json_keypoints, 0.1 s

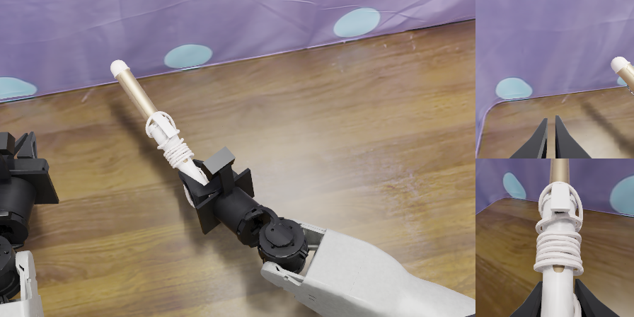R 493 64 77, 81 47 -34, 44 -88 -16, 27. L 562 281 177, 91 -22 -35, -23 -97 1, 7. Camera 174 71 966, 34 -9 -94, -25 -97 0
{"right": {"points": [395.4, 8.1, 117.8, 482.6, 85.4, 80.9, 503.7, 43.6, 73.4]}, "left": {"points": [452.3, 307.0, 218.7, 558.6, 267.8, 177.0, 564.8, 294.0, 176.8]}}

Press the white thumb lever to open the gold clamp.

{"right": {"points": [375.6, 31.7, 118.3, 471.5, 89.5, 74.0, 479.1, 71.2, 71.1]}, "left": {"points": [452.4, 306.6, 218.8, 558.7, 267.5, 177.0, 564.9, 293.9, 176.8]}}
